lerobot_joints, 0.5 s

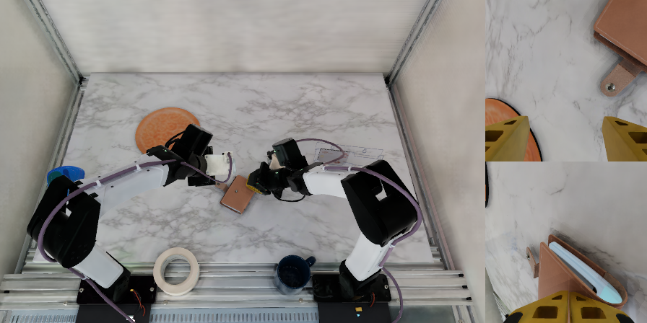R joints 30 99 44 2 -31 55, 292 -43 32, 20 69 -70, -20 -67 -72, 0. L joints -35 91 58 -24 -1 53, 319 71 91, 44 -31 -84, -90 -9 -44, 50. Camera -164 -6 944, 51 -2 -86, -1 -100 1
{"right_j1.pos": 30.5, "right_j2.pos": 99.1, "right_j3.pos": 44.2, "right_j4.pos": 1.6, "right_j5.pos": -30.7, "right_j6.pos": 55.2, "right_grip.pos": 0, "left_j1.pos": -35.3, "left_j2.pos": 90.9, "left_j3.pos": 58.3, "left_j4.pos": -24.2, "left_j5.pos": -1.4, "left_j6.pos": 53.3, "left_grip.pos": 53}

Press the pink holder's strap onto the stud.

{"right_j1.pos": 30.4, "right_j2.pos": 100.0, "right_j3.pos": 43.3, "right_j4.pos": 0.6, "right_j5.pos": -29.8, "right_j6.pos": 55.1, "right_grip.pos": 0, "left_j1.pos": -28.5, "left_j2.pos": 103.0, "left_j3.pos": 72.9, "left_j4.pos": -45.7, "left_j5.pos": 14.2, "left_j6.pos": 39.9, "left_grip.pos": 47}
